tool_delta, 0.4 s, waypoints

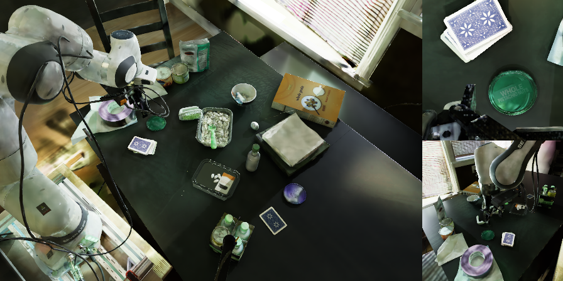R -293 928 725, -5 100 -8, -66 2 75, 88. Camera 1086, 0 85 53, 100 0 0

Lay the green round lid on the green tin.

R451510618498491502500
